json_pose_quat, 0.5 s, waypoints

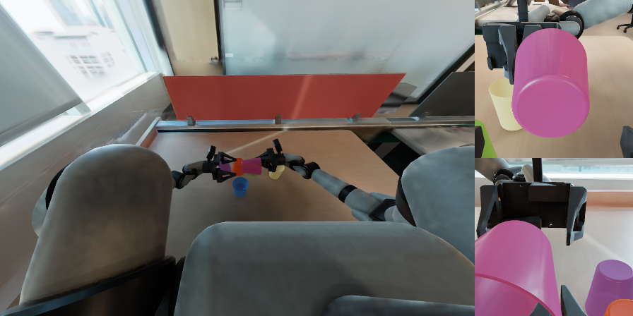R 482 -19 174, -6 100 -1, 100 6 0, 5. L 446 76 173, 0 -100 -1, -100 0 1, 83. Base. Camera 64 60 628, 69 0 -72, 0 -100 0
{"right": {"position": [0.482, -0.019, 0.174], "rotation": [0.511, -0.489, -0.517, -0.483], "gripper": 0.005}, "left": {"position": [0.446, 0.076, 0.173], "rotation": [0.502, 0.504, -0.500, 0.495], "gripper": 0.083}, "base": [0.000, 0.000, 0.000]}

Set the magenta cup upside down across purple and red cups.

{"right": {"position": [0.483, -0.020, 0.175], "gripper": 0.000}, "left": {"position": [0.448, 0.076, 0.175], "gripper": 0.084}}
